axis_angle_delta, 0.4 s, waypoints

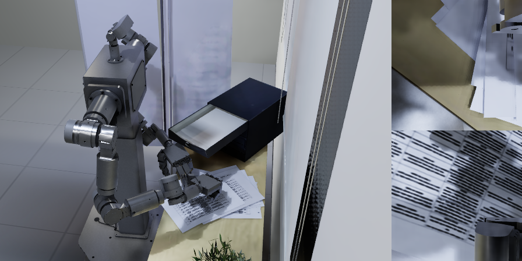R 374 -160 47, -25 4 -97, -86 -47 20, 96, tips -59 -42 149, -90 -150 147, -68 -174 144, -6 -90 64. L 245 -14 26, -10 -5 -99, 88 -46 -7, 94, tips -60 62 142, -80 167 130, -59 194 128, -11 105 32. Camera 491 -1561 1374, -8 82 -56, 99 10 0

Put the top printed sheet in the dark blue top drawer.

right position: -0.8 -0.5 0.0; rotation: -0.86 0.51 0.07 0.8; gripper: 9.6; thumb: 0.0 0.0 0.0; index: 0.0 0.1 0.0; middle: 0.0 0.0 0.0; ring: 0.0 0.0 0.0
left rotation: -0.91 0.32 -0.25 0.1; gripper: 9.6; thumb: 0.0 0.0 0.0; middle: 0.0 0.0 0.0; ring: 0.0 0.0 0.0
